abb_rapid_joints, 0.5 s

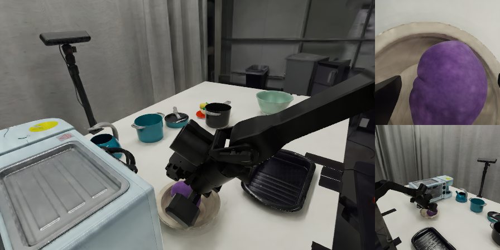R joints 17 137 102 -21 17 5, 567 122 50, 60 -13 -79, 6 -98 20, 86. Camera 346 425 430, 50 -73 -46, -84 -55 -5
MoveAbsJ [17.2,137.0,101.9,-20.8,17.4,4.7], vmax, fine, tool0;
g_MoveTo 86.0;

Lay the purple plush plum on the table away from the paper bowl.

MoveAbsJ [17.1,137.4,102.4,-20.7,17.1,4.2], vmax, fine, tool0;
g_MoveTo 80.7;
